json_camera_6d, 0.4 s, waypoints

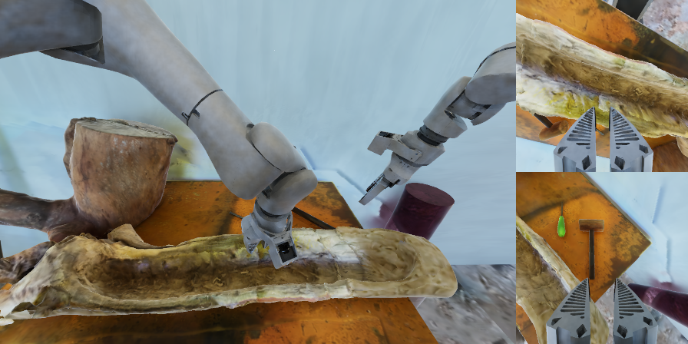R 361 76 621, -18 66 73, 66 -47 58, 59. L -1 213 539, -13 63 77, -91 22 -34, 32. Base. Camera 581, 1 -86 -50
{"right": {"position": [0.361, 0.076, 0.621], "rotation": [-0.731, -0.585, 0.351, 0.659, -0.474, 0.584], "gripper": 0.059}, "left": {"position": [-0.001, 0.213, 0.539], "rotation": [0.383, 0.745, -0.546, -0.915, 0.224, -0.336], "gripper": 0.032}, "base": [0.000, 0.000, 0.000]}

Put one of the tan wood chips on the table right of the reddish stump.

{"right": {"position": [0.361, 0.076, 0.621], "rotation": [-0.731, -0.586, 0.350, 0.659, -0.474, 0.583], "gripper": 0.060}, "left": {"position": [-0.002, 0.224, 0.547], "rotation": [0.384, 0.753, -0.535, -0.914, 0.230, -0.334], "gripper": 0.024}, "base": [0.000, 0.000, 0.000]}
